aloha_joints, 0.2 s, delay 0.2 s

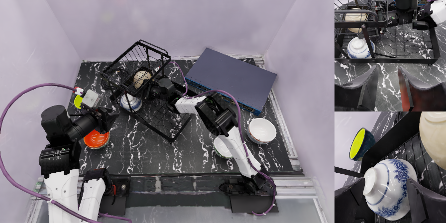R joints 41 144 97 38 -19 48, 444 196 82, 48 86 -15, 51 -41 -76, 63. L joints 10 33 49 -38 43 15, 209 232 285, 79 -54 -27, -56 -83 0, 31. Camera -126 25 850, 51 2 -86, 0 -100 -2
[0.182, 0.571, 0.860, -0.666, 0.753, 0.258, 0.34, 0.723, 2.516, 1.688, 0.671, -0.333, 0.835, 0.69]

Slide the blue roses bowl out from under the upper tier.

[0.182, 0.571, 0.860, -0.666, 0.753, 0.258, 0.33, 0.660, 2.517, 1.668, 0.706, -0.384, 0.852, 0.69]
